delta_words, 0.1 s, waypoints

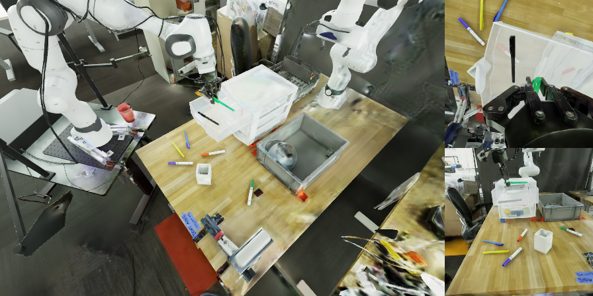R -43 613 731, 15 98 -13, 62 1 78, 17. Camera 924, 0 81 59, 100 0 0

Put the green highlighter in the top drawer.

R right 2 down 29 away 3 tipaway 2 cw 2 close 17
